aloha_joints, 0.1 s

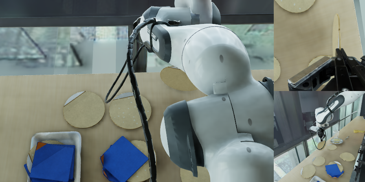R joints 10 57 -9 -72 9 128 105, 746 48 150, 0 1 -100, 96 -27 0, 3. Camera -10 190 1211, 53 0 -85, -1 -100 0
[0.170, 0.992, -0.152, -1.250, 0.154, 2.226, 1.827, 0.03]

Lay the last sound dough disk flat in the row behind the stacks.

[0.158, 1.023, -0.151, -1.191, 0.153, 2.202, 1.824, 0.03]
